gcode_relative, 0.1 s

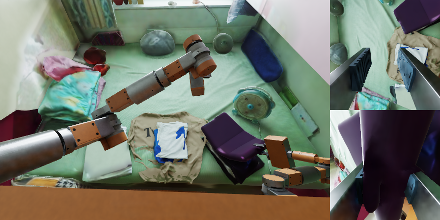R 444 -503 184, 49 44 -75, -67 -36 -65, 30. L 564 -116 562, 46 -21 -86, -89 -10 -45, 35. Base. Camera 61 0 1022, 61 2 -79, 3 -100 -1

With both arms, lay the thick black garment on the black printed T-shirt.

T1 G91 G1 X-3.9 Y-2.0 Z-5.7 A0.2 B0.1 C-0.2 S0.0
T2 G91 G1 X0.0 Y0.0 Z0.0 A0.0 B0.0 C0.0 S35.0
